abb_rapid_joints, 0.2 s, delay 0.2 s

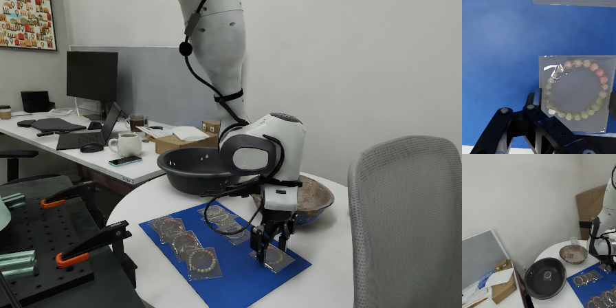R joints -7 57 -8 -109 25 166 55, 544 -169 12, 2 1 -100, 100 -1 2, 72. Camera 82 -538 447, 62 73 -30, 77 -63 5
MoveAbsJ [-6.9,57.1,-7.6,-109.4,25.4,165.7,54.9], vmax, fine, tool0;
g_MoveTo 72.1;

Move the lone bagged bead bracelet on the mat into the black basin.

MoveAbsJ [-5.8,57.3,-8.5,-109.2,24.6,164.7,56.5], vmax, fine, tool0;
g_MoveTo 87.8;
